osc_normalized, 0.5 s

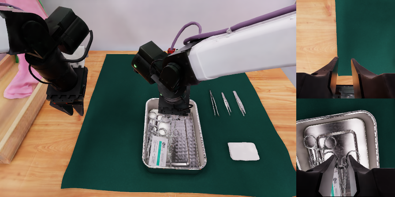R 305 -73 67, 57 -15 -80, -19 -98 6, 25. L 265 188 120, 36 0 -93, 0 -100 -1, 25. Camera -69 -10 494, 71 2 -70, 2 -100 -1

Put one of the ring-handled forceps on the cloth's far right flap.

[0.000, -0.001, -0.014, -0.002, -0.005, 0.000, 1.00, 0.000, 0.000, 0.000, 0.000, 0.000, 0.000, 0.39]
